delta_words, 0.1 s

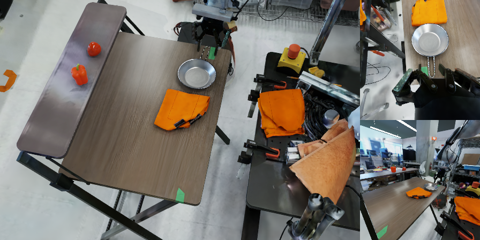R 105 1142 1032, -14 87 -48, -95 2 32, 62. Camera 1173, 0 84 54, 100 0 0

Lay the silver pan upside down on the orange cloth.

R left 5 down 7 away 3 tipleft 1 open 1
